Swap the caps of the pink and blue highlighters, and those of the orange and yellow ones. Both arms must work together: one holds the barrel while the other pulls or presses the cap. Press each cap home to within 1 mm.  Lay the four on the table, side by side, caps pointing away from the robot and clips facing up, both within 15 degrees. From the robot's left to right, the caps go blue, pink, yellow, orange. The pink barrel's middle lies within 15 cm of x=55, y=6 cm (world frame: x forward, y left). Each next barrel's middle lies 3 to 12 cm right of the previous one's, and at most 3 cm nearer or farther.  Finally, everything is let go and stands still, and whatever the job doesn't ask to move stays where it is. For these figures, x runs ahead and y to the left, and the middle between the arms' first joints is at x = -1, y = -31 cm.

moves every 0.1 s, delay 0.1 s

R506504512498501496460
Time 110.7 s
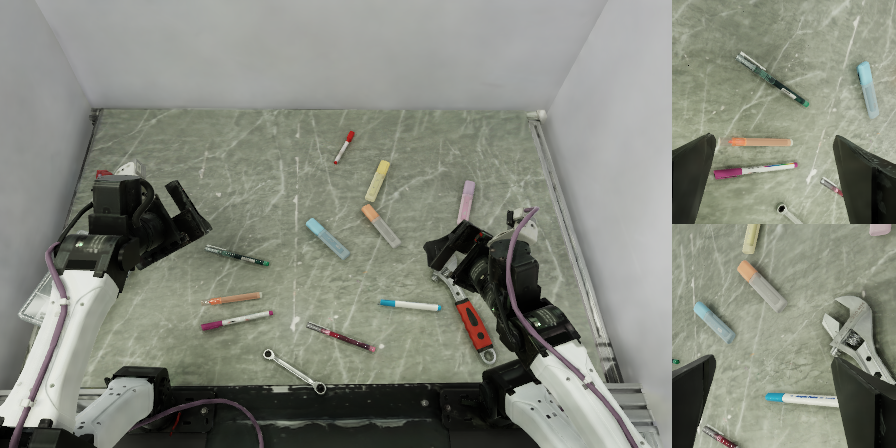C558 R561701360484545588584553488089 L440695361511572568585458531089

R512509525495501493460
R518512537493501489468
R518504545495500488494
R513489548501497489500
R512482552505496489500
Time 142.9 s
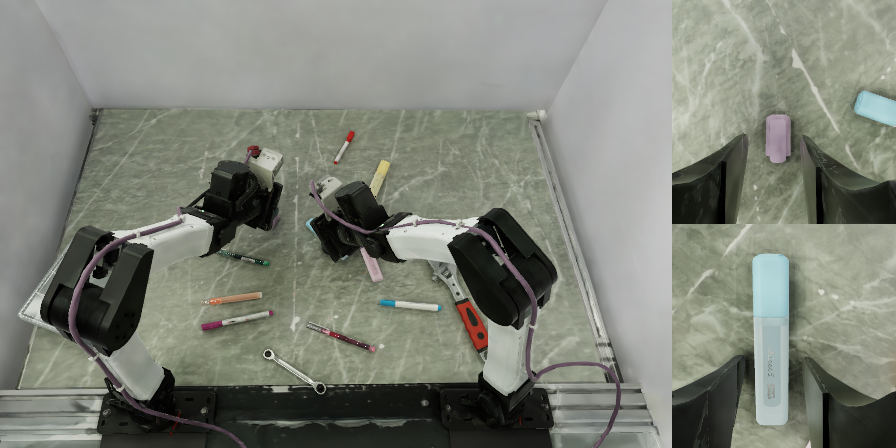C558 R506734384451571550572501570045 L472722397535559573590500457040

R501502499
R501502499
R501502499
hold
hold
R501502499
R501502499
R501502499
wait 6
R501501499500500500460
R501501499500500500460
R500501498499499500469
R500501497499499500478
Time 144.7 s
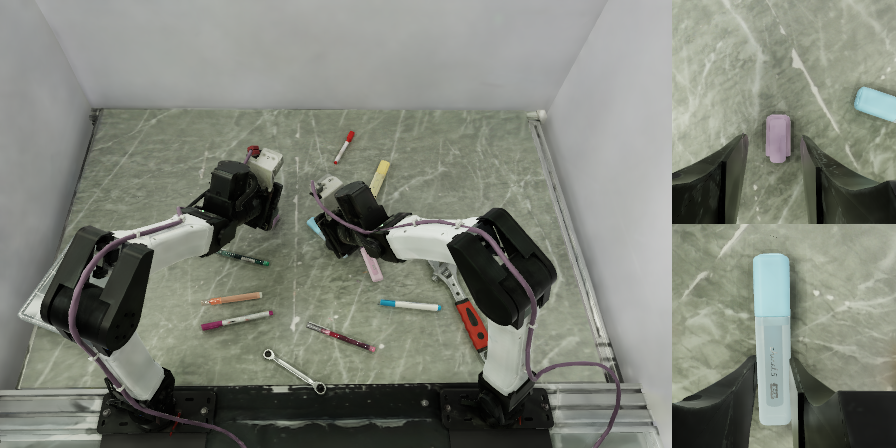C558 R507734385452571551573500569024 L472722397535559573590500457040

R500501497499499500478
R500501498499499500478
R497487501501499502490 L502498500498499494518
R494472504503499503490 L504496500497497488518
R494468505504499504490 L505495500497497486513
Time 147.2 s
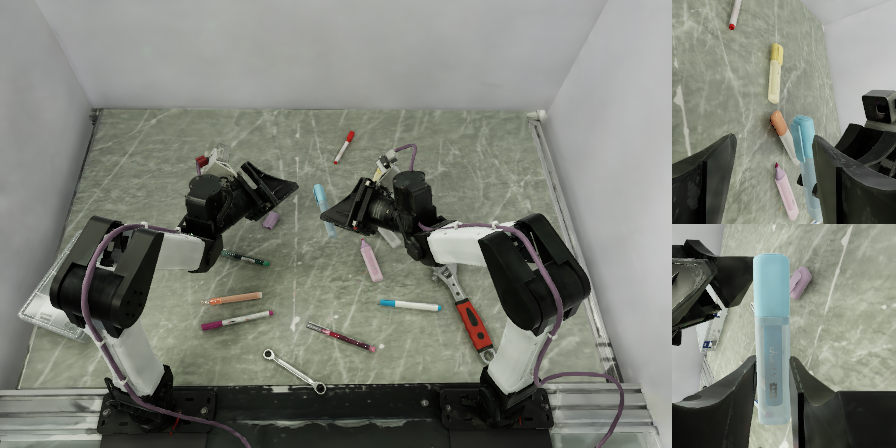C558 R504712386420531551547586521024 L483710399558520579547413487057

R495460508497507533490 L505501499490492473500
R496461507497508532490 L505501499491492473500
R496462507497508532490 L506502499491492474500
R496465507499508527490 L505504499491493478500
R496468507501507521490 L504505500492493483500
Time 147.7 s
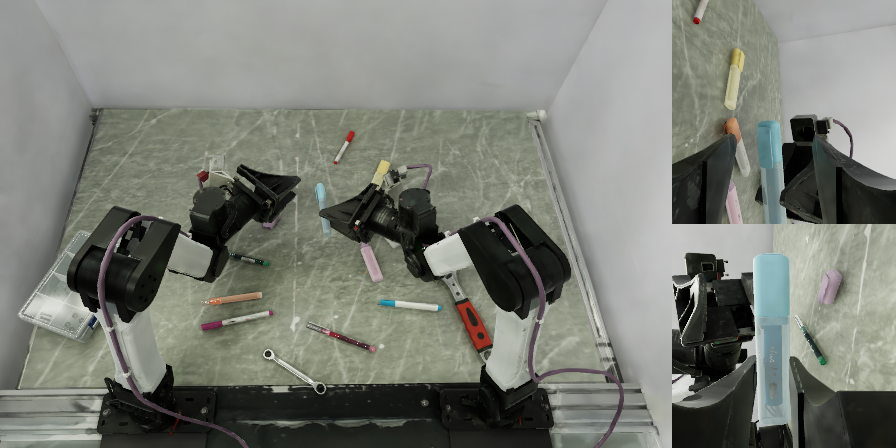C558 R503712386418517555521598501024 L487707399557508582520402496057

R494469505503506517490 L503505500494494486500
R493471504504505515490 L503509500494494489500
R494476504504505513490 L503512500493495490500
R495480503504505511490 L502513500493495492500
R497478504505504509490 L499513500494496494500
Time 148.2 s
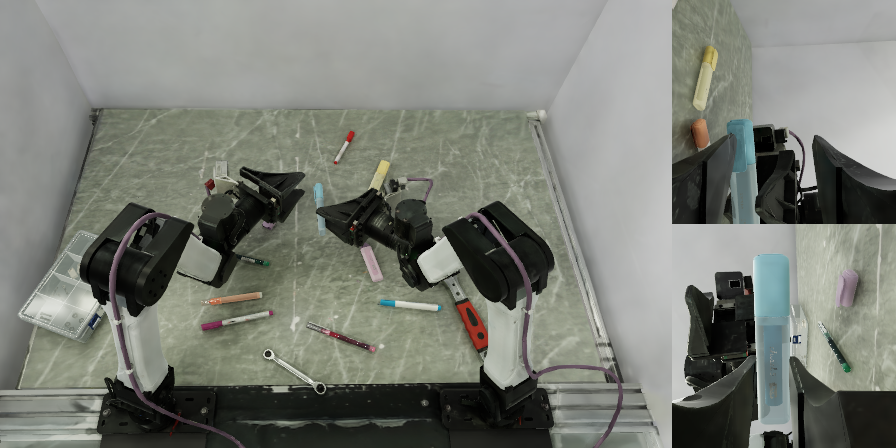C558 R501712386420512559508599491024 L490704399555502583505400499057

R499474504507503508490 L497513501495496496500
R500472505509502507490 L496514501495497498500
R500473505509502506490 L496515500495497499500
R500474504509502506490 L497516500495498499500
R500475504509502505490 L497515499496498500500
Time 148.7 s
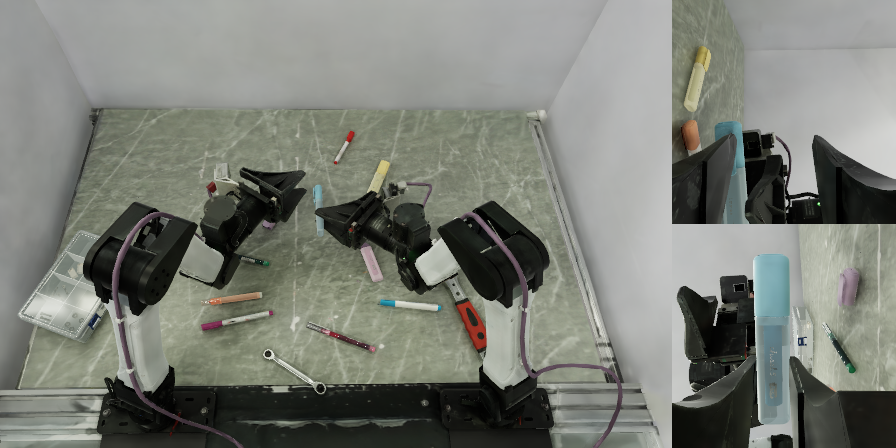C558 R500713386421510560505599489024 L490704400553501585500400501057

R500477504508501505490 L498512499497499500500
R499481503507501504490 L499506498
R499485502505500503490
R499488502504500502490
R499492501
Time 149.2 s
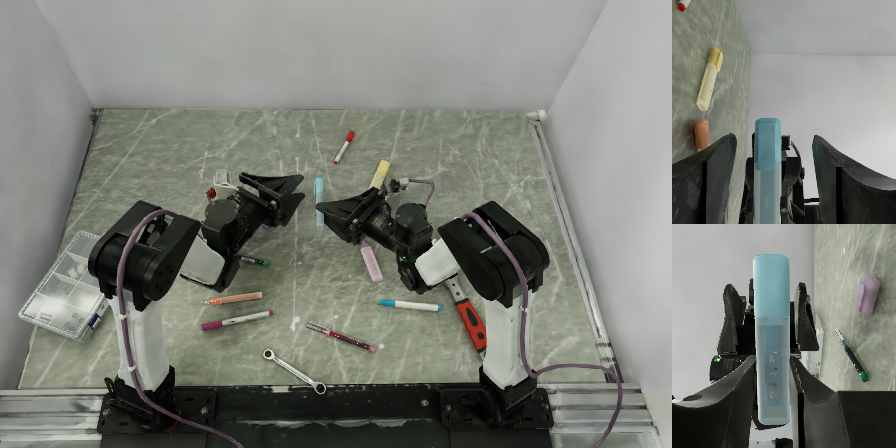C558 R500708387421504562501600495024 L490708400552503585500400504057

R499494501
R499495501
R499495501
R499495501
R499496501
R499496501
R499497500
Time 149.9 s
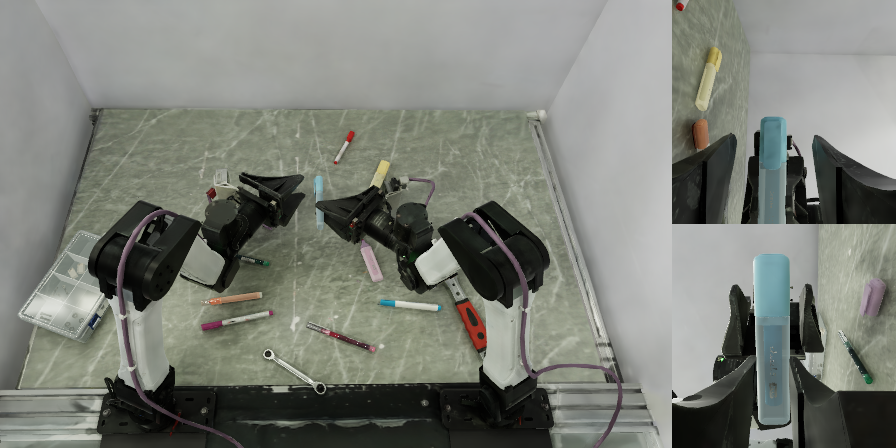C558 R500707387421502562500600496024 L490707400552503585500400504057

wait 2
R500502500
R500503500
R500503500
R500503500
R500503500
R500503500 L507499500501500501491
R500503500 L513498500501500501491
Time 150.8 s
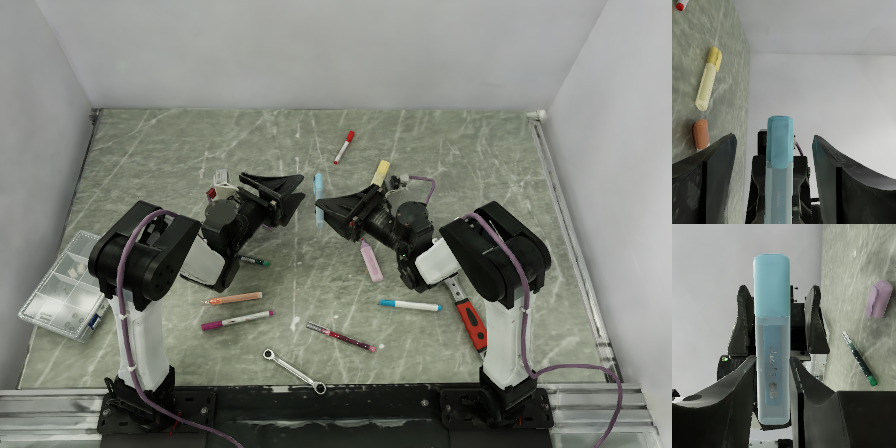C558 R500706387421501562499600497024 L490707400552503585500400504056

R500503500 L517497501502500501493
R500503500 L513497503
R500502500 L510496506502498501500
R500502500 L508493509503498501500
L509491509504498501500
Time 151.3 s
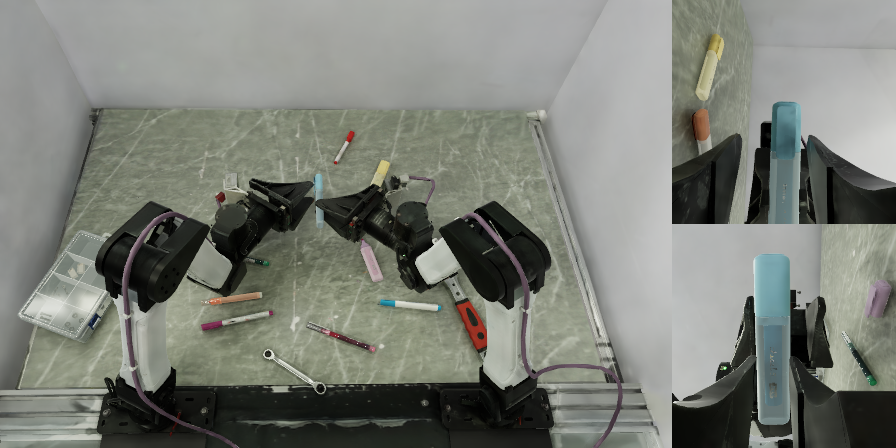C558 R500706387421502562500600497023 L495709398553504585501400504049

L511492509503499501500
L510494508503499501500
L511494508
L507495508
L505494508
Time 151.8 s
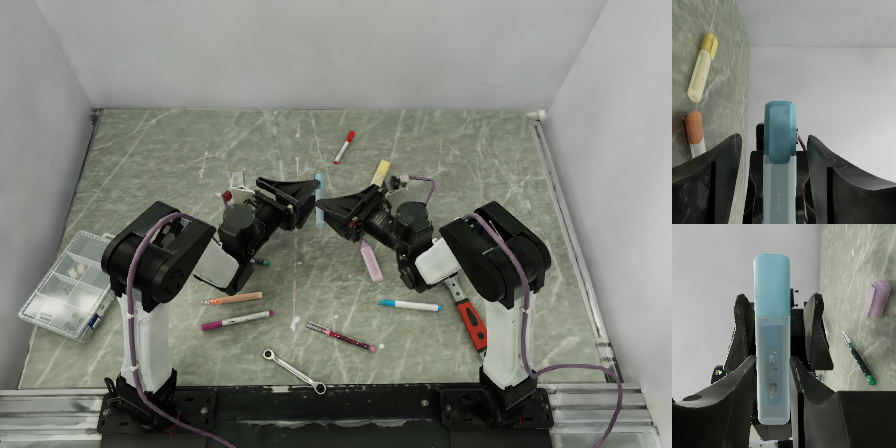C558 R500706387421502562500600497023 L498708398553503585501400503049

L502494507
L502494507
L502494507
L502494507
L502495506
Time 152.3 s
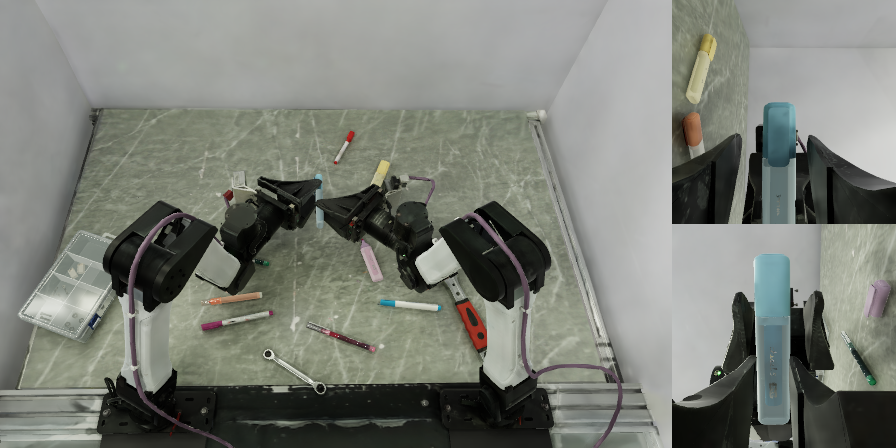C558 R500706387421502562500600497023 L499708399553502585501400502049

L501498504
hold
hold
hold
hold
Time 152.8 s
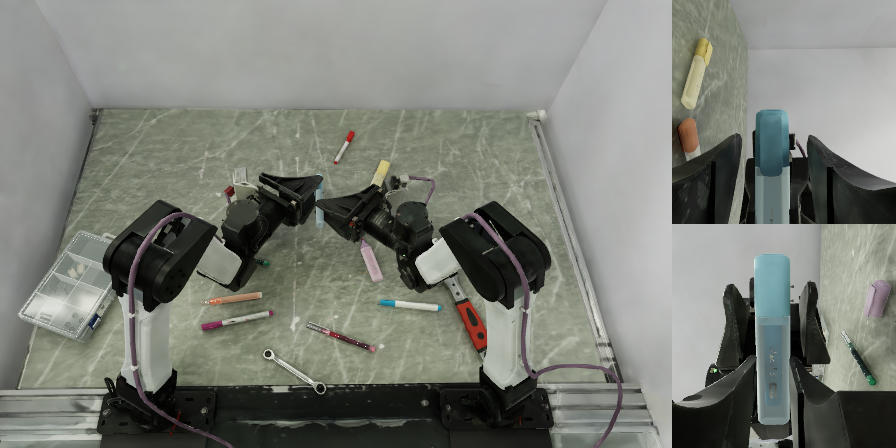C558 R500706387421502562500600497023 L499707400552502585502400501049

hold
L500499500500500500460
L500500500500500500460
L500500500500500500463
L500498500500500500478
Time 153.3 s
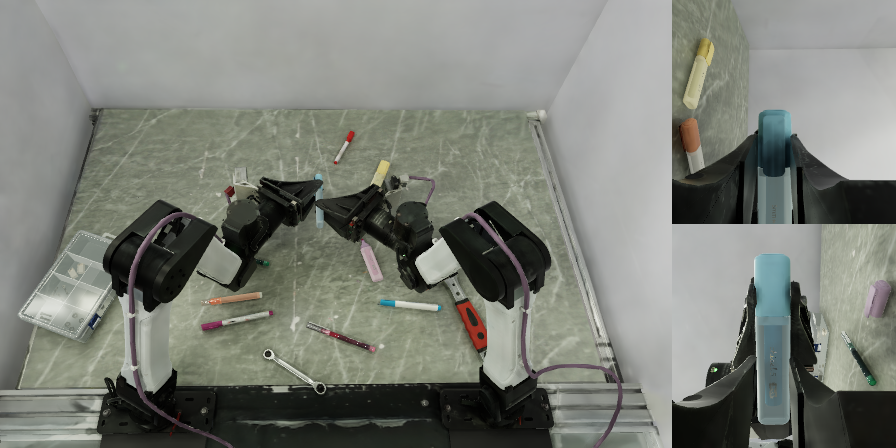C558 R500706387421502562500600497023 L499707400552502585502400501023

L500498500500500500478
L500499499500500500478
R497502495499498499490 L496498503501498499490
R495503490499495499490 L493496507501496499490
R493504486498493499490 L490495510501494499490
R490506481498491499490 L488494512502492499490
R488507476498488499490 L485493515502490499490
R486507471497486499490 L481491518502488498490
R486507472497486499490 L481491518502488498490
R485508468497484498490 L479491520502487498490
R484509465497483498490 L477490522503485498490
R483509462497482498490 L475489523503484498490
R483509463497482498490 L475488523503485498490
R483509461497481498490 L475488523503485498490
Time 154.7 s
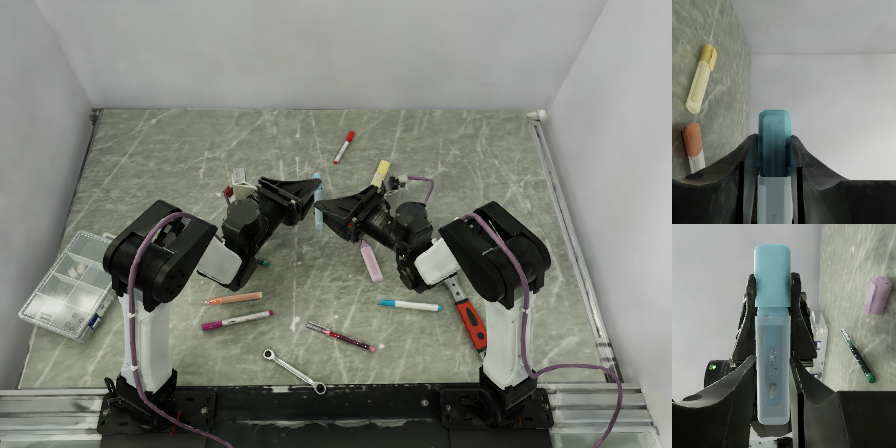C558 R498707385419502558500600497023 L497707402548502588502400501023

R491509471497486498490 L483491514503490498490
R498509479497490498490 L487494508502493498490
R499509482497493498490 L489494507502495499490
R500508485497494499490 L491494505502496499490
R501508487497496499490 L493494504502497499490
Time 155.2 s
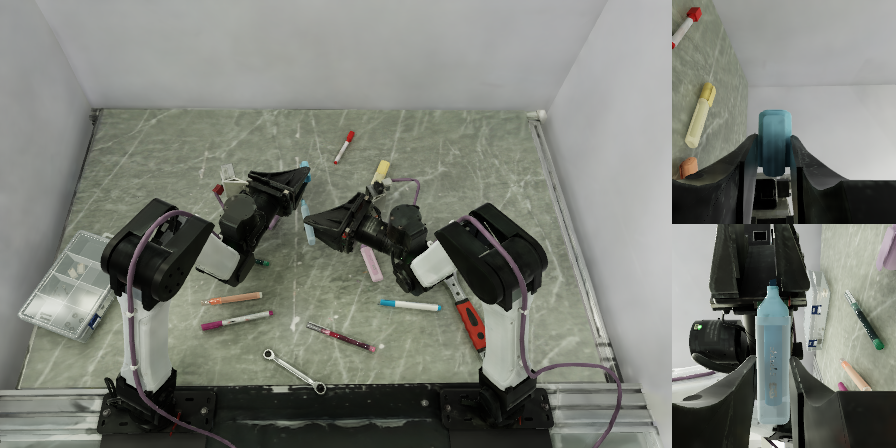C558 R494707378412503547501600496023 L492705407538501593501400500023

R501508489497497499490 L495495503502498499490
R502508490497497499490 L496495502
R502508490497497499490 L496495502
R502507490497497499490 L496494502
R501506492498498499490 L497495502
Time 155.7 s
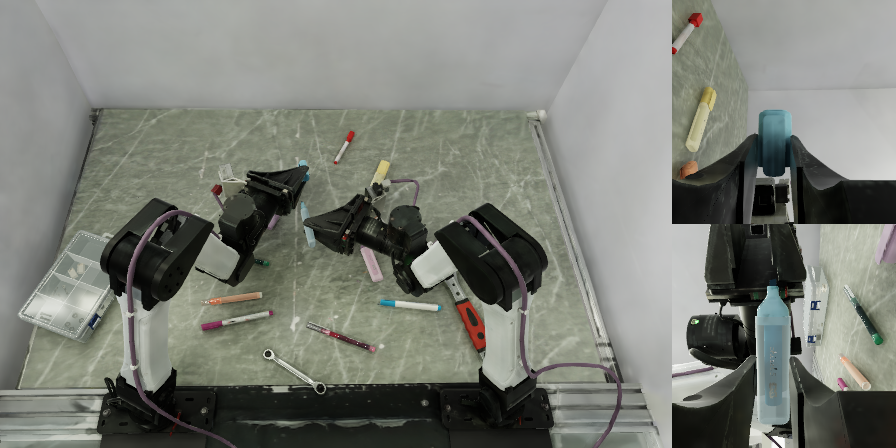C558 R494708377411504545502600495023 L491705407537501593501400500023

R500503495 L497495501
R500500497 L499495501
L500497500
hold
R500498501
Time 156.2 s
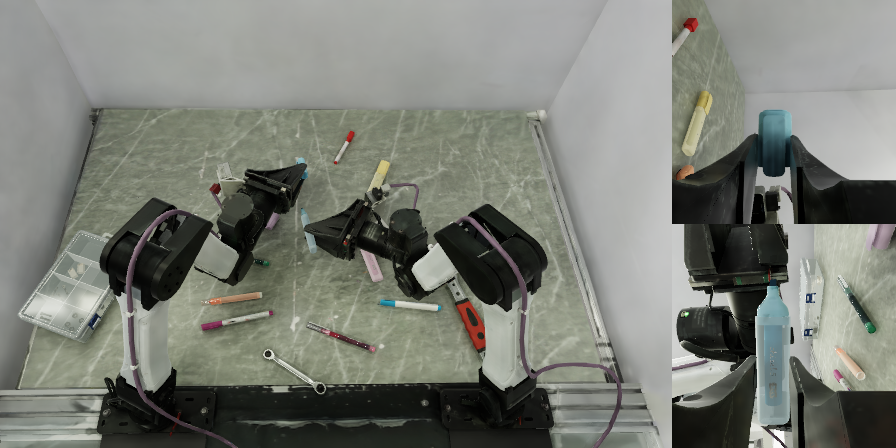C558 R495710375410506544503600494023 L490704408536499593500400498023

R500498501
R500498501
R500498501
R500498501
R500498501
R500498501
R500498501
R500498501
R500498501
R500498501
R500498501
R500498501
R500498501
R512500502500501495490
R524501503500502489490
R532503500501504482490
R536507498501505476490
R533516494500505471490
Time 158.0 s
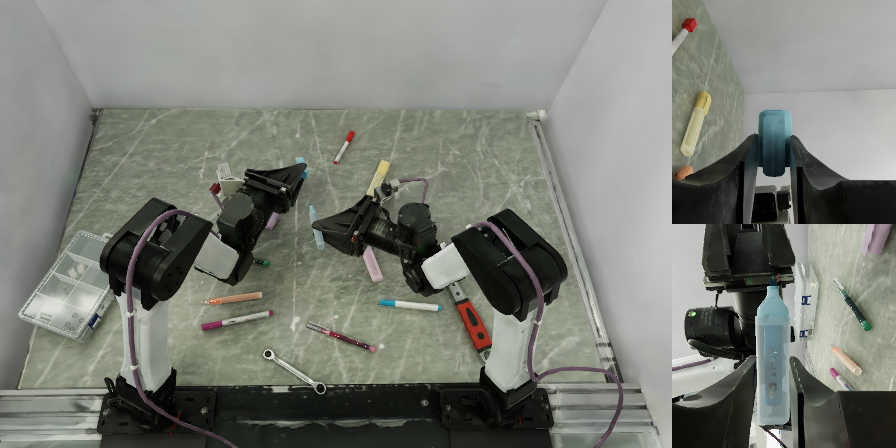C558 R500706376412510546509600496023 L490704408536498593500400498023

R532528492497505468490
R534537492494507465490
R535539492494507464490
R537537494494508464490
R538530495496508465490
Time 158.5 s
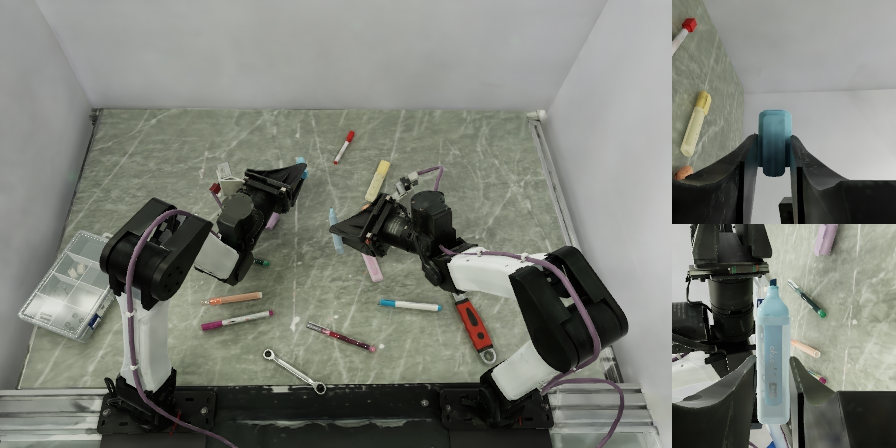C558 R510707373421534551538592497023 L490704408536498593500400498023

R537525497498508465490
R538522496499508465490
R538521495499507465490
R538520493498507465490
R537519492498506465490
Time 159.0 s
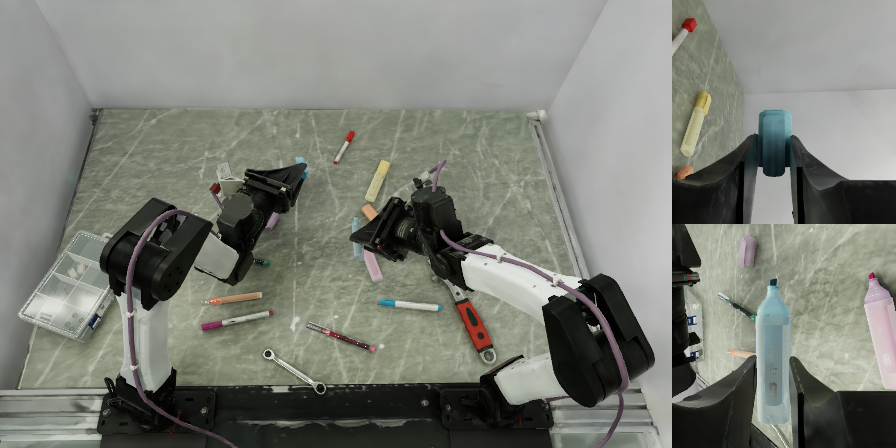C558 R521712372442558558566574492023 L490704408536498593500400498023

R539518492499507465490
R540517492499507465490
R541516491499507465490
R542514492500507465490
R542514493500507465490
